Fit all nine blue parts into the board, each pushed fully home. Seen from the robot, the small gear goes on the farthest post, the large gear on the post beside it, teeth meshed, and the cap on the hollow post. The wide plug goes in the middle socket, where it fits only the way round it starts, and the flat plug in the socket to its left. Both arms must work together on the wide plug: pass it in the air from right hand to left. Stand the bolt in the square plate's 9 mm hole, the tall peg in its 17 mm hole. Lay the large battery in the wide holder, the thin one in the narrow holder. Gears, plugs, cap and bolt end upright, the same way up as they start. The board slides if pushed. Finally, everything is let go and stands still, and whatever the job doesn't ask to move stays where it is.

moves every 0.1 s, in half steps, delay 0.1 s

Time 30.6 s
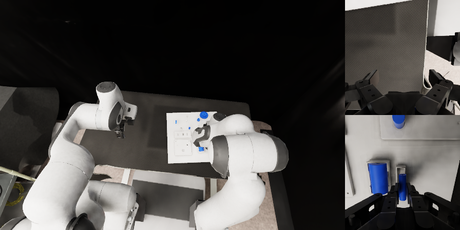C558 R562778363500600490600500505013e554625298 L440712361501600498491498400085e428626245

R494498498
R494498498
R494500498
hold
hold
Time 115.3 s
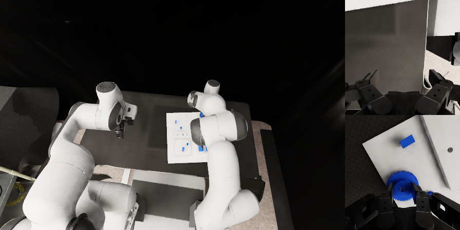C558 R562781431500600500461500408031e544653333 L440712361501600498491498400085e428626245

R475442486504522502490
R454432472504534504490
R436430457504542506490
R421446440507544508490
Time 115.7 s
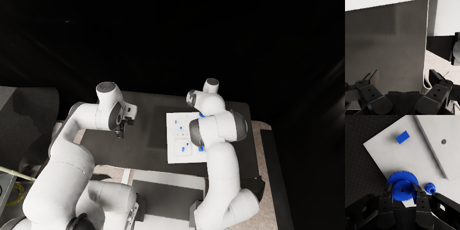C558 R557775431501600502448503414031e542650330 L440712361501600498491498400085e428626245

R412462433507546510490
R433476443507534508490
R433486443507536508490
R434490445509538509490
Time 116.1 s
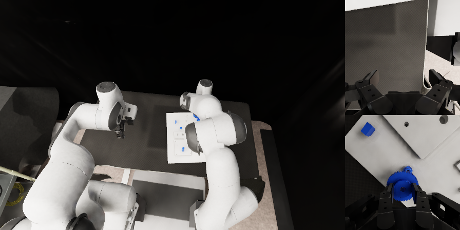C558 R546771424501600504433503426031e537644324 L440712361501600498491498400085e428626245

R446490456507532508490
R440488455507532510490
R440486457509532509490
R453484464509528509490
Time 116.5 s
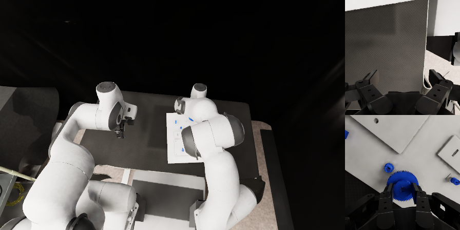C558 R538772419500600507421505438031e534642320 L440712361501600498491498400085e428626245

R455488463507524508490
R461492467505520508490
R468494472505518508490
R474500480505512508490
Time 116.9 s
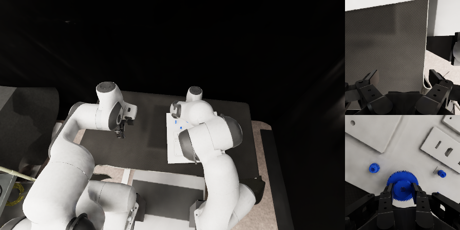C558 R532772416501600509416505447031e531640317 L440712361501600498491498400085e428626245

R481504485505508508490
R485506489504504506490
R485508493502504506490
R486510497502504506490
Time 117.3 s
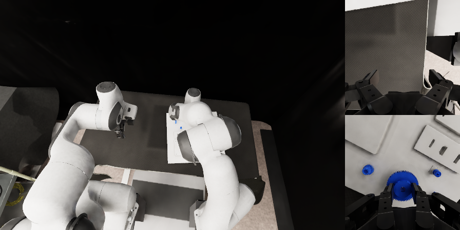C558 R530773415500600509414505448031e531640317 L440712361501600498491498400085e428626245

R484512503502504506490
R485516509502502506490
R485514509502502506490
R487512511504502506490
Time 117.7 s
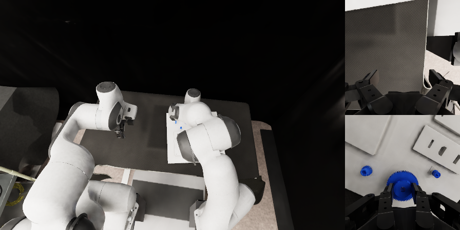C558 R530774414500600509414505449031e530640317 L440712361501600498491498400085e428626245

R487508513504502506490
R487506513504502506490
R487504511502502506490
R487504511502502506490
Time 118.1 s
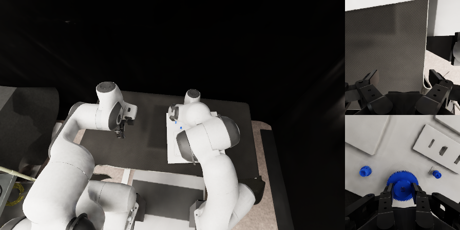C558 R530775414500600509414505450031e530641317 L440712361501600498491498400085e428626245

R489504509
R495504508
R500502506
R502500504
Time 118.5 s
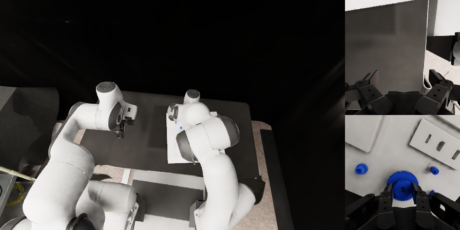C558 R528775415498599510413503450031e530641318 L440712361501600498491498400085e428626245

hold
hold
hold
hold
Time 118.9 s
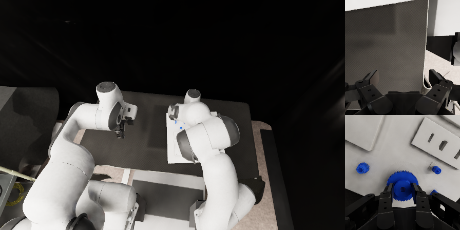C558 R528775416498599510414503450031e530642318 L440712361501600498491498400085e428626245

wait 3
R500500498
hold
R500502500
hold
R498504502
R498504502
R498506504
R498506504
R500506506
R501508508
R501508508
R501508508
R501508508
R501508508
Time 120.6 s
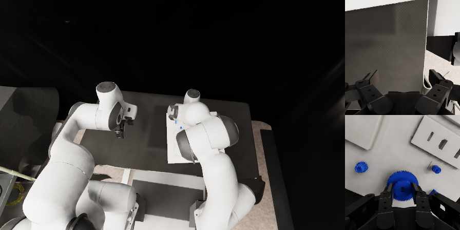C558 R528776416498599510414503450031e530642319 L440712361501600498491498400085e428626245

R501508508
R499508510
R501510510
R501510508
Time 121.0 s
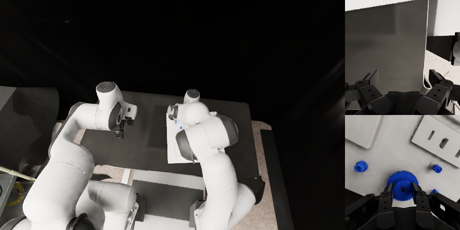C558 R528776417498599511414503450031e529643319 L440712361501600498491498400085e428626245

R500508506
R500506506
R500504506
R500504506
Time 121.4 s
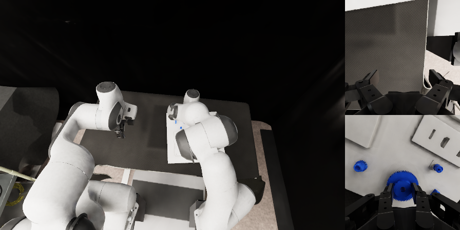C558 R528777417498599510414503450031e529643320 L440712361501600498491498400085e428626245

R502504504
R502504502
hold
hold
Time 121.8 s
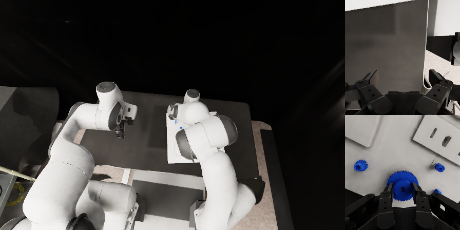C558 R528778418498599510414503450031e529644320 L440712361501600498491498400085e428626245

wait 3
R500500498
R500504498
R500506498
R500508498
R500510498
R500510498496500498490
